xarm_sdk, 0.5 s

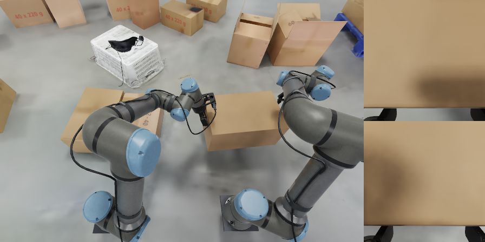R 526 -606 324, -4 37 -93, 99 11 0, 87. L 480 -171 317, 4 -36 -93, -99 -10 0, 88. Camera -153 -23 1222, 56 -1 -83, -1 -100 0
right.set_servo_cartesian([526.4, -606.2, 323.6, 179.8, -22.1, 96.2])
right.set_gripper_position(848)
left.set_servo_cartesian([479.8, -171.3, 317.3, -179.9, -21.5, -84.1])
left.set_gripper_position(850)

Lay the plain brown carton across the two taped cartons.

right.set_servo_cartesian([529.2, -576.8, 342.3, 179.8, -22.6, 95.7])
right.set_gripper_position(850)
left.set_servo_cartesian([484.9, -146.2, 339.6, -179.8, -21.9, -84.6])
left.set_gripper_position(847)
